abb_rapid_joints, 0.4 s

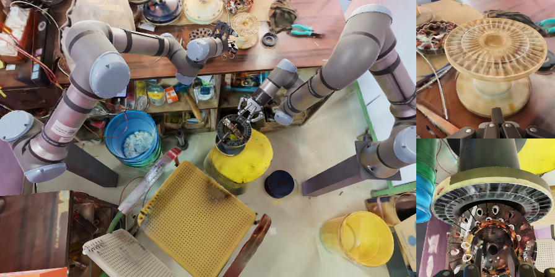R joints -26 -143 -115 14 144 121, 175 -121 -70, -62 58 -54, -69 -73 1, 32. L joints -141 -143 -81 5 101 -9, 503 -66 57, 63 -48 -61, -60 -80 1, 1. Camera -317 20 1063, 33 0 -94, 4 -100 1
T_ROB_R: MoveAbsJ [-25.7,-143.2,-115.5,14.2,143.7,120.5], vmax, fine, tool0;
T_ROB_R: g_MoveTo 31.7;
T_ROB_L: MoveAbsJ [-140.6,-143.5,-80.6,5.2,100.6,-8.8], vmax, fine, tool0;
T_ROB_L: g_MoveTo 0.8;

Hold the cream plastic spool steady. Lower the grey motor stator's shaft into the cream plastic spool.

T_ROB_R: MoveAbsJ [-23.7,-146.5,-114.0,19.5,142.7,124.4], vmax, fine, tool0;
T_ROB_R: g_MoveTo 31.0;
T_ROB_L: MoveAbsJ [-140.5,-149.6,-72.6,3.3,101.6,-9.6], vmax, fine, tool0;
T_ROB_L: g_MoveTo 0.3;
